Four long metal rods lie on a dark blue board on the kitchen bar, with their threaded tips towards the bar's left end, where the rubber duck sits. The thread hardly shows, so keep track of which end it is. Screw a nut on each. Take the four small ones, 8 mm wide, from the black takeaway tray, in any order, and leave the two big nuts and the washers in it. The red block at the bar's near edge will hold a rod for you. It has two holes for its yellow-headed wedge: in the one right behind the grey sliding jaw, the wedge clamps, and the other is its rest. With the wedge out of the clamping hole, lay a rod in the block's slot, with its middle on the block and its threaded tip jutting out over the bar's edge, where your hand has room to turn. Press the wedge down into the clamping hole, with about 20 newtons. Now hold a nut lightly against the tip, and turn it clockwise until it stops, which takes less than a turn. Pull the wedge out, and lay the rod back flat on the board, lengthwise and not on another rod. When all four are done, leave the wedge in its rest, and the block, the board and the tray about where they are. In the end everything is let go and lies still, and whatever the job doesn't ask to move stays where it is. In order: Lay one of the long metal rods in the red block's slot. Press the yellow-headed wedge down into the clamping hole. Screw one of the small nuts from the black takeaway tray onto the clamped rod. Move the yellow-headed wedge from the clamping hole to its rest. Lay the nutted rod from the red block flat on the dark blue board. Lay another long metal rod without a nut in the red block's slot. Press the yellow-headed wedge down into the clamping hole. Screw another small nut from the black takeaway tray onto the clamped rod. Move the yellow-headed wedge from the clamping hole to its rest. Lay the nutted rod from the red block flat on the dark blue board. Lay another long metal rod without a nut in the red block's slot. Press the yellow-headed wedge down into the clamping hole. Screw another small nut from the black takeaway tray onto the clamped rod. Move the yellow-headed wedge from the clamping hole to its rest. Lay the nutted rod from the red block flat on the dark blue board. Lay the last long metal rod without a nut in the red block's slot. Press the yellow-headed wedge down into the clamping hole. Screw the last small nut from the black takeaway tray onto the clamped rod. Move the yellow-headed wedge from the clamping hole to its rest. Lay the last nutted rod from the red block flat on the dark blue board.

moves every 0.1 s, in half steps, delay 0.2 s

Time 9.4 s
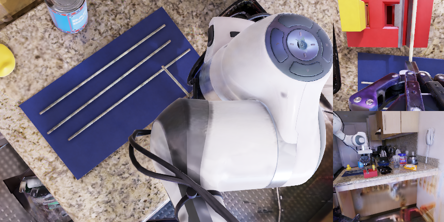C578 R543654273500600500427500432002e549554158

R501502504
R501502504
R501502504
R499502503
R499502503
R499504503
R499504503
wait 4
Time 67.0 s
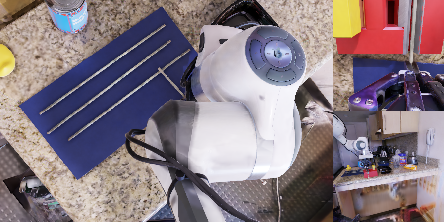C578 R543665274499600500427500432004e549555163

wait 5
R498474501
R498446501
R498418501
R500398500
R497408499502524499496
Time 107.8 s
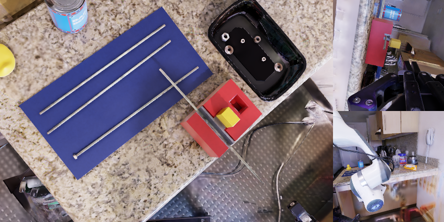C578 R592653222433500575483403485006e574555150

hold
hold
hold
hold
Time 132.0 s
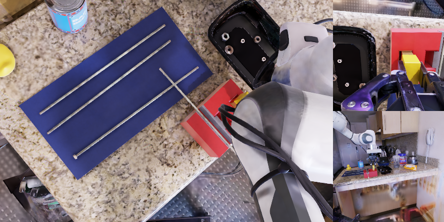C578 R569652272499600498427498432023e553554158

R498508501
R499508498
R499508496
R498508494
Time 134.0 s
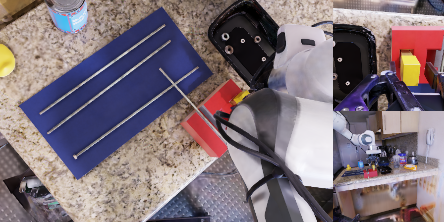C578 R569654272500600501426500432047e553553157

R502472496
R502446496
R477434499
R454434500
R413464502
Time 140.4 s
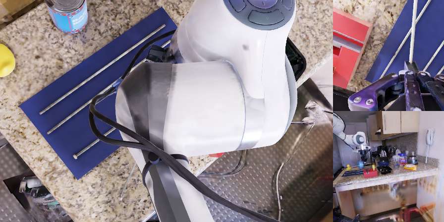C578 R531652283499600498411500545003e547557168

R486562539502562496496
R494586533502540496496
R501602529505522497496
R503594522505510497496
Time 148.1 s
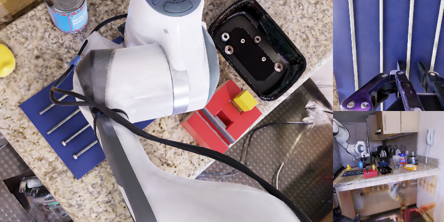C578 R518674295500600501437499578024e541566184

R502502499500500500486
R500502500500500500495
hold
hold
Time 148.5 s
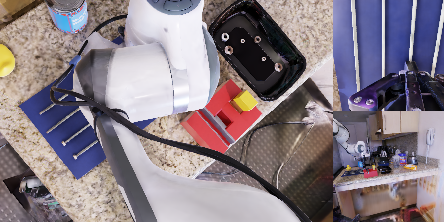C578 R518674295500600500437500578002e541566184

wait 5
R500490500
R500478500
R500434500
R500392500
R506360498503486501497
R514344493506474501497
R527382479504450502497
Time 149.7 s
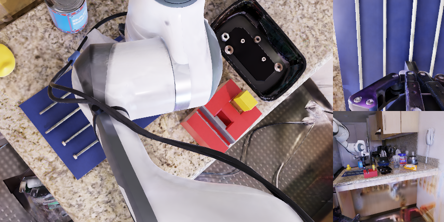C578 R518669294500600498437502578002e541566183

R537426469504432502497
R543464463503420501497
R544486458501416502497
R543490456501412502497
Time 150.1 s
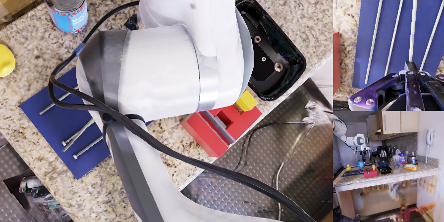C578 R522655293500600499421501562002e543562178

R540488455505412504497
R538484457508412504497
R538482457508412504497
R538482457508412504497
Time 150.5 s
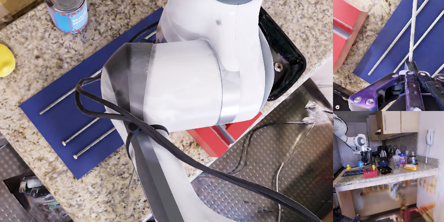C578 R530657287501600496403502524002e545560174

R536482458508412504497
R536482458509412506497
R536482461509412506497
R536482461509412506497
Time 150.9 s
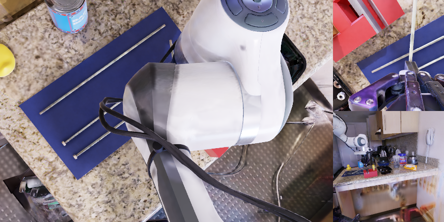C578 R537658281502600496402501480002e547557169

R536484461509412506497
R522482472509436506497
R509478484509462506497
R499476496509480506497
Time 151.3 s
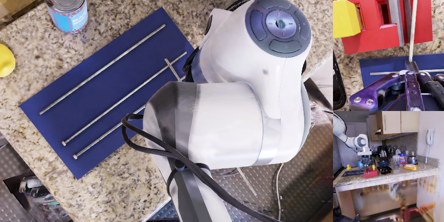C578 R543659275502600496419499442002e549555164

R494476502511490505497
R493476505511494505497
R493478505509494506497
R494480502508496504497
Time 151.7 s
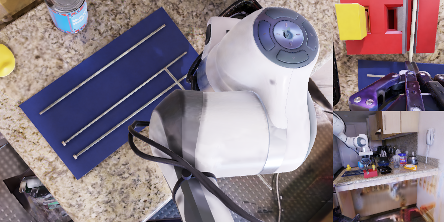C578 R545659273502600496425499434002e549555162

R493484500505498504497
R496492501
hold
R498504501
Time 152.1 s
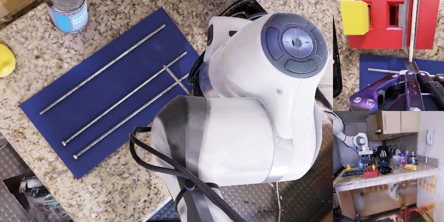C578 R544656274501600500427500432002e549554160

R499506503
R499504503
R498502504
R498502504
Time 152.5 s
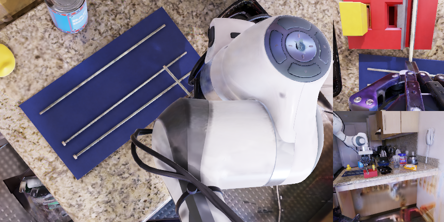C578 R544656273500600500427500432002e550554159

R498502504
R501502504
R501502504
R501502504
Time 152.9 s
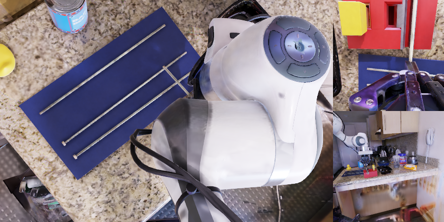C578 R544656273500600500427500432002e550554159

R501502504
R501500504
R501508504e500502507
R501528504e500504514
R501546504e502506520
R500552500e504506519
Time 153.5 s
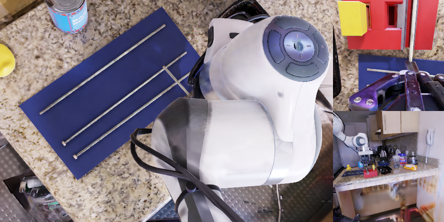C578 R544657274500600500427500432002e549554160

R501540497e505504514
R501522494
R503506493
R503498493
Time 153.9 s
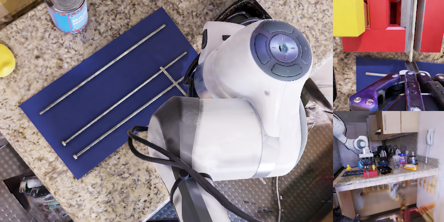C578 R544663275500600499427499432002e549555163

R503498493
R503498493
R503498493
R503498493
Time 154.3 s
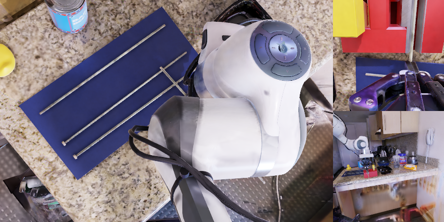C578 R544664275499600499427499432003e550555163

R503498493
R503500493
R502498496
hold
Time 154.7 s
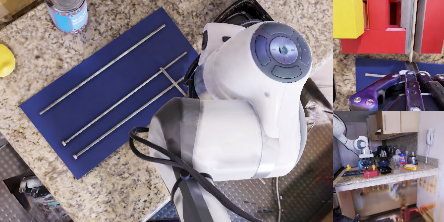C578 R544664274499600500427499432003e550555163

hold
hold
hold
hold
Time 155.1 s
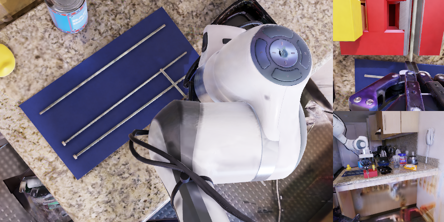C578 R544664274499600500427499432002e550555162

R501498502500500500522
R501500502500500500522
R501500502500500500521
R501500502500500500513
hold
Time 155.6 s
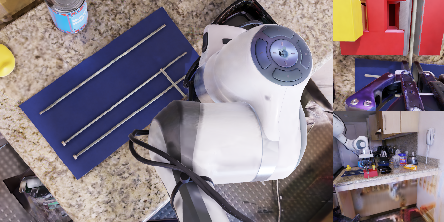C578 R544664274500600500427500432016e550555162

hold
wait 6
R500468500
R500434500
R506394498
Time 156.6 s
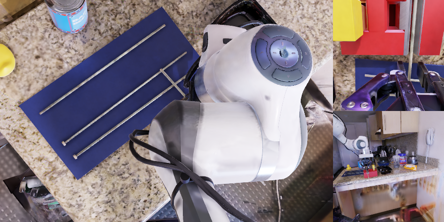C578 R544663274500600500427500432025e550554161

R511366495
R542384490497500499523
R571412487496500501523
R599456485496498501521
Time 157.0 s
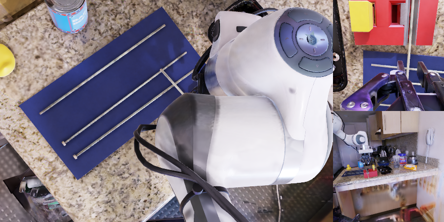C578 R545650275500600501426501432026e550553158

R612486486494498502512
R603504487494496502500
R590510489494496502500
R554524494496496501500
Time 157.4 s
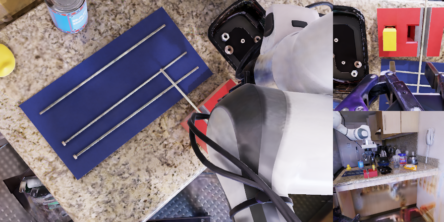C578 R560641273501600502425502434048e551553154

R527538496496494501500
R506550498497494502500
R498556501497494502500
R497558502
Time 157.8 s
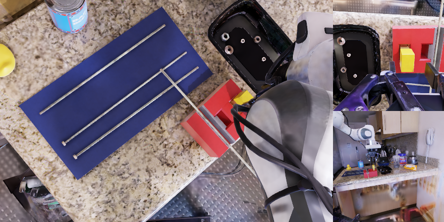C578 R570643272500600501425501434048e553553155

R498558504
R498544504
R497530502
R497516502
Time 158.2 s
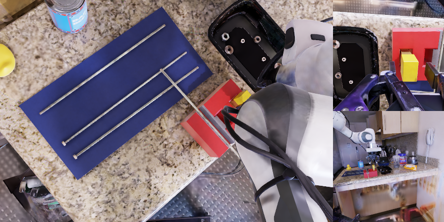C578 R570650272500600499426500433048e553553157

R497510502
R497508502
R497508502
R497508502
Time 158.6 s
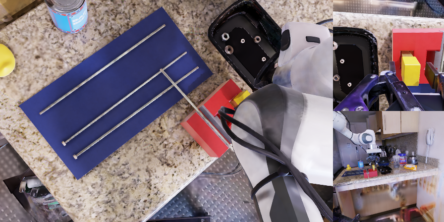C578 R570652272500600499426500433048e553553158

R497506502
R497504502
R497502502
R497500502
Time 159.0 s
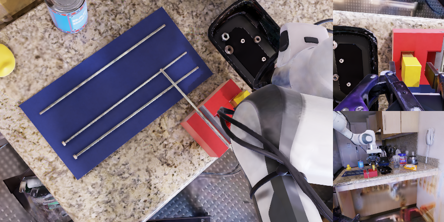C578 R570653272500600499427500432048e553553158

R497500502
R497498502
R497498502
R497498502
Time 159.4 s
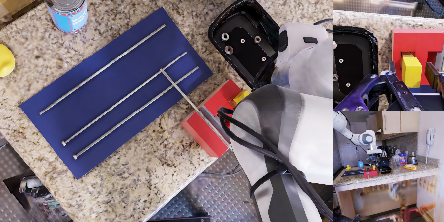C578 R570653272500600499427500432048e553554158

hold
hold
hold
hold
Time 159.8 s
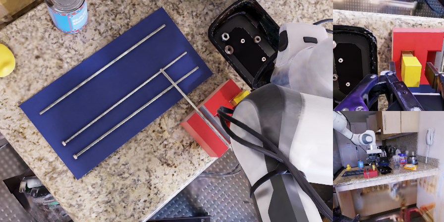C578 R570653272500600499427499432048e553554158

R498498501500500500460
R500498500500500500460
R500500500500500500460
R500500500500500500463
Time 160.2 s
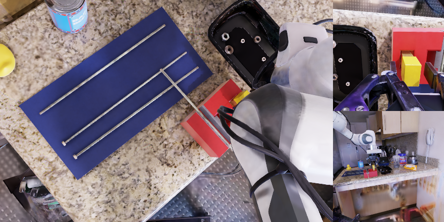C578 R569653272500600499427499432041e553554158

R500500500500500500472
R500500500500500500477
R500500500500500500477
R500500500500500500477
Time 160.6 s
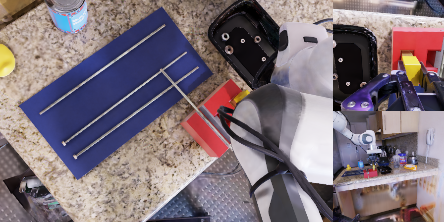C578 R569653272500600499427499432023e553554158

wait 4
R500480500
R500460500
R500446500
R499436498
R498436497
R497440492
R484456477
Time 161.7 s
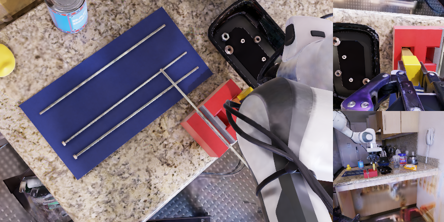C578 R570648273499600500427499432023e553553158

R470472460
R455488441
R444500427
R457500435
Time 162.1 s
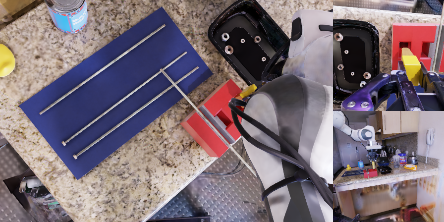C578 R568644273499600500428499431023e553553156

R472496449501506497490
R489492466502508496490
R496492476503508498490
R497494482503506498490
